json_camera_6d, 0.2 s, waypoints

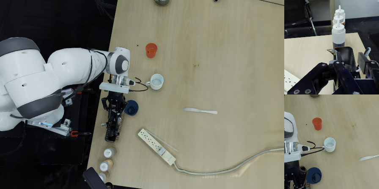R -149 113 972, -16 98 15, -98 -17 11, 34. Camera 1166, 0 -24 -97
{"arm": {"position": [-0.149, 0.113, 0.972], "rotation": [-0.137, 0.127, -0.982, -0.978, -0.173, 0.114], "gripper": 0.034}}

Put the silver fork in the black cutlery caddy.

{"arm": {"position": [-0.137, 0.032, 0.942], "rotation": [-0.134, 0.133, -0.982, -0.978, -0.175, 0.110], "gripper": 0.034}}
